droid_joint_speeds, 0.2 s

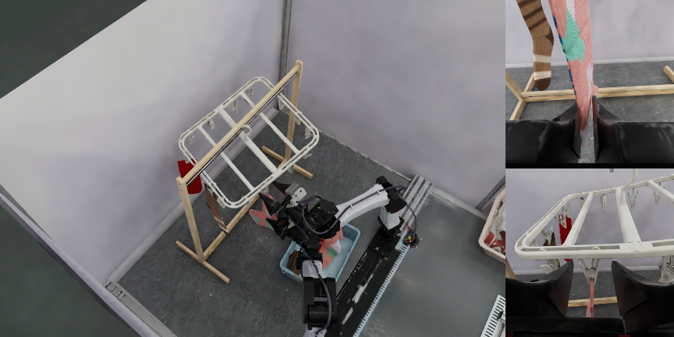R joints 60 107 95 46 65 -38, 373 24 422, 96 -13 23, -16 -98 11, 54. L joints -56 102 50 60 -52 7, 367 8 205, 100 -6 7, -6 -100 -1, 11. Camera 0 612 1563, 33 -45 -83, -80 -59 0

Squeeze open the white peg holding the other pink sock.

[-0.07, 0.03, 0.06, -0.09, -0.07, 0.08, 0.36, -0.01, -0.01, -0.01, -0.01, 0.00, 0.00, 1.00]
